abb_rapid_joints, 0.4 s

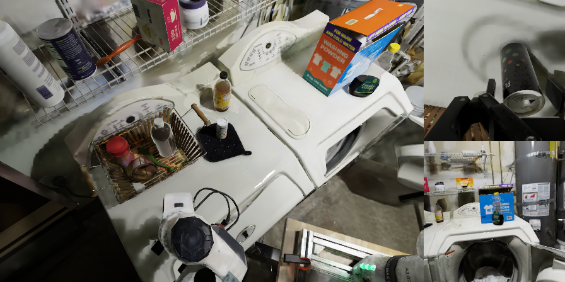R joints -25 -43 121 -115 49 149 0, 666 74 63, 33 -12 -94, 35 94 0, 58. Camera 508 154 782, 16 -48 -86, -95 -31 0
MoveAbsJ [-25.0,-43.3,121.3,-114.7,49.3,149.0,0.0], vmax, fine, tool0;
g_MoveTo 58.5;

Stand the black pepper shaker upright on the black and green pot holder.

MoveAbsJ [-24.9,-42.7,121.3,-115.0,49.2,148.8,-0.4], vmax, fine, tool0;
g_MoveTo 18.1;
